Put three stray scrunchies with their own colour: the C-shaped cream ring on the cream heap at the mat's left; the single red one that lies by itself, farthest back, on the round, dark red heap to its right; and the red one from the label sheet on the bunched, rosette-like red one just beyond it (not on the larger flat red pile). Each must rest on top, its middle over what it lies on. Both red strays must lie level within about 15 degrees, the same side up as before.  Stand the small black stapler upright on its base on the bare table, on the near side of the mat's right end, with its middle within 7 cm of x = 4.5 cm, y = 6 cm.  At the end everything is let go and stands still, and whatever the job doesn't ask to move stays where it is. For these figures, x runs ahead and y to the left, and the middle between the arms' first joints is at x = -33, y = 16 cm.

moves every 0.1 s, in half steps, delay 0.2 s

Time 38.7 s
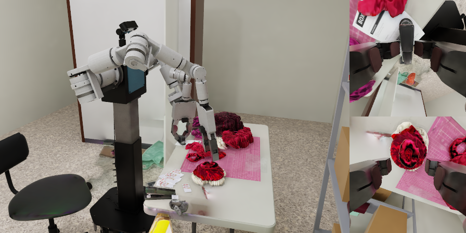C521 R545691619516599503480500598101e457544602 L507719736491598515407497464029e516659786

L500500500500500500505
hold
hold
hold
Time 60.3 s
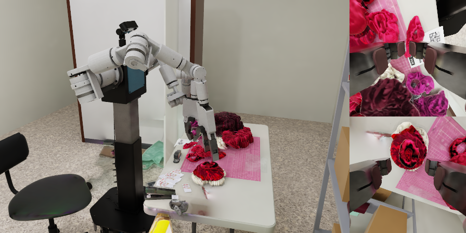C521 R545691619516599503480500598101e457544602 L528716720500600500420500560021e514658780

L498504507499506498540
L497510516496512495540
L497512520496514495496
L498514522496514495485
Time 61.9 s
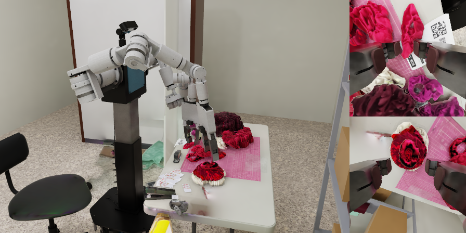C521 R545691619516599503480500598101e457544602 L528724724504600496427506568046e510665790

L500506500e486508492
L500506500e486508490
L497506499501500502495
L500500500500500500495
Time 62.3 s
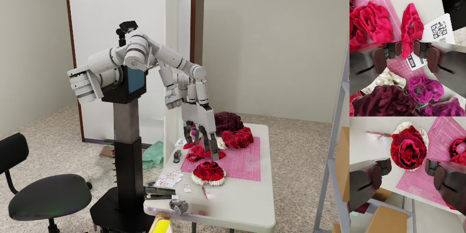C521 R545691619516599503480500598101e457544602 L528725723504600496427506568038e509666789

L500500500
hold
hold
hold
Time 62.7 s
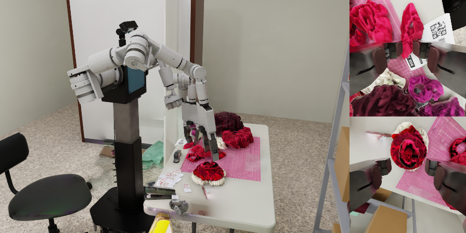C521 R545691619516599503480500598101e457544602 L528725724504600496427506568034e509666789

L500502500
L498504501
L498504501
L500504500502500499488
L500502500503500501488
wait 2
L500496500
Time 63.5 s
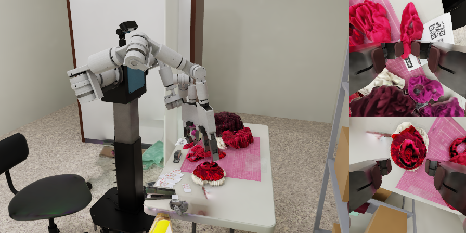C521 R545691619516599503480500598101e457544602 L527725724504600497427505568022e509666789

L500494500
L500490500
L499488498e494500489
L501492497e493502492
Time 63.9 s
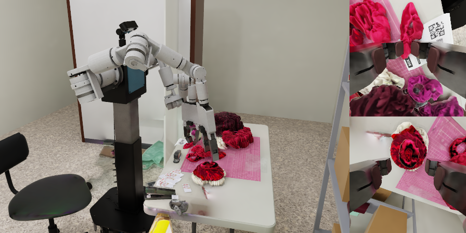C521 R545691619516599503480500598101e457544602 L527725725504600498427504568022e509666788

hold
hold
hold
hold
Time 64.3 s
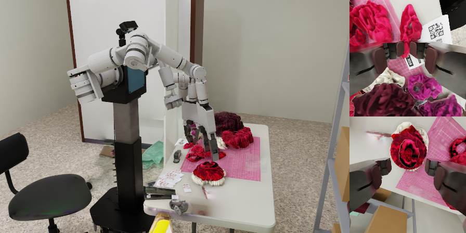C521 R545691619516599503480500598101e457544602 L527723724504600497427505568022e508666787

hold
L499500498500500500524
L501500497500500500524
L501504497500500500505
L502510499
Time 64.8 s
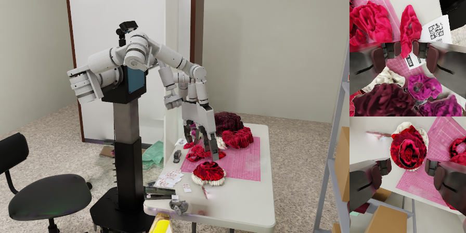C521 R545691619516599503480500598101e457544602 L527723724504600497427505568047e508666787

L502510499
L502510499
L505506496
L506502493
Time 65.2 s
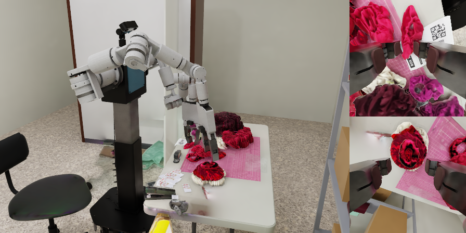C521 R545691619516599503480500598101e457544602 L528724723504600496427505568044e508666787

L506500493
L503500497501502502500
L502502499503502503500
L500502500503500503494
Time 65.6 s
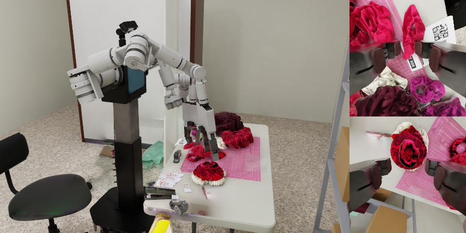C521 R545691619516599503480500598101e457544602 L529725722503600497427505568044e509665786

L500502500501500502494
L498502501
L496502501
L497504503500500500495
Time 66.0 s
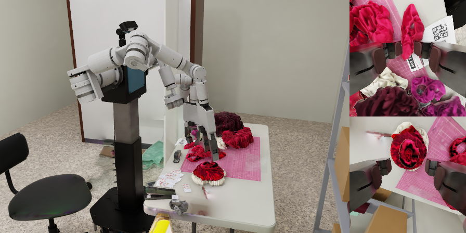C521 R545691619516599503480500598101e457544602 L529725722502600498427503569037e509665786

L497504503500500500495
L497502503500500500495
L497500503500498500492
hold
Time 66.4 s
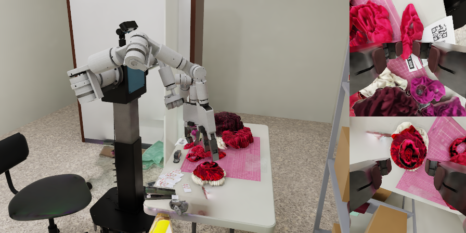C521 R545691619516599503480500598101e457544602 L528725722502600498427503568022e509665786

hold
L500496500
L500494500
L500490500
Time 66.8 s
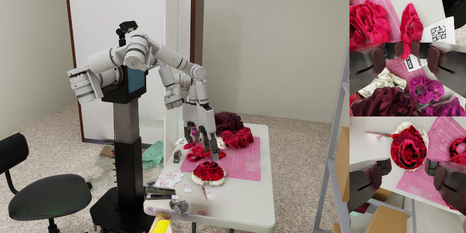C521 R545691619516599503480500598101e457544602 L528725723502600498427503568022e508665786

L500488500
L499492498
hold
hold
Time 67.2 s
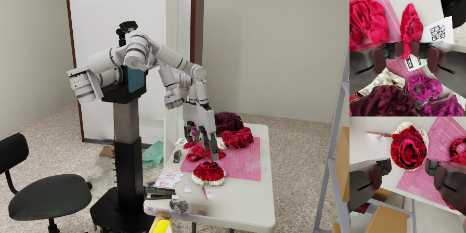C521 R545691619516599503480500598101e457544602 L528725724502600499427502568022e509665786

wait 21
L500502500
L500506500
L500504500499502496520
L501502502496502495520
L498502501497500497505
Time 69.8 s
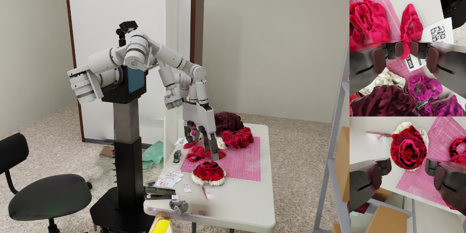C521 R545691619516599503480500598101e457544602 L528724723503600498427503568037e508665786

L498506501
L499506498
L499504498
L498502494
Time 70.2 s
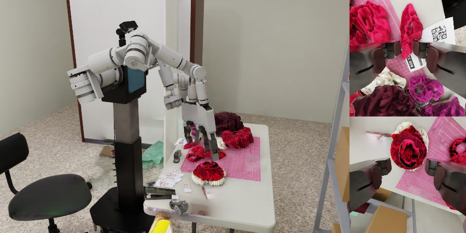C521 R545691619516599503480500598101e457544602 L528725723504600496427506568041e508666787

L497500492
L498500494
L498502494
L498502494
